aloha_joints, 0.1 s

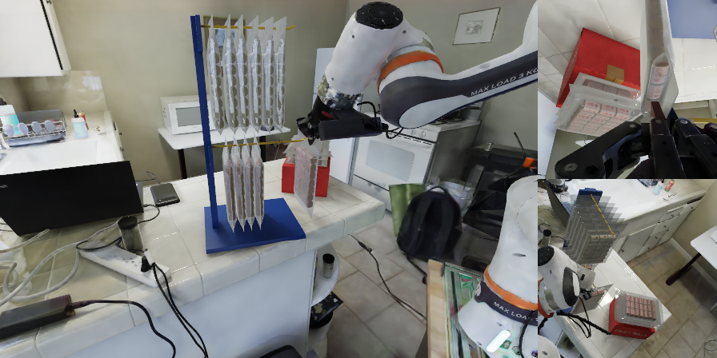R joints 4 -26 8 -135 -38 126 75, 507 4 267, 45 -46 -77, 71 70 0, 5. Camera 264 652 466, 46 -78 -42, -86 -51 0
[0.074, -0.457, 0.137, -2.359, -0.661, 2.199, 1.316, 0.06]

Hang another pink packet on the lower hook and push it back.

[0.075, -0.468, 0.137, -2.367, -0.660, 2.196, 1.313, 0.00]
